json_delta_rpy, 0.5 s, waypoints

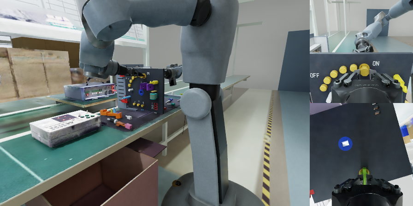R 324 31 236, 5 100 -2, -95 6 30, 8. L 328 103 243, -7 -97 -23, -100 7 1, 24. Camera -273 801 309, 57 -79 -24, -81 -59 0

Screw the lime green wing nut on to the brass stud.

{"right": {"position": {"x": -0.1, "y": -0.1, "z": 0.5}, "rotation": {"roll": 0.0, "pitch": 0.0, "yaw": 0.1}, "grip": 0.00}, "left": {"position": {"x": -1.0, "y": -7.3, "z": 0.7}, "rotation": {"roll": -0.1, "pitch": 0.0, "yaw": 0.0}, "grip": 0.00}}
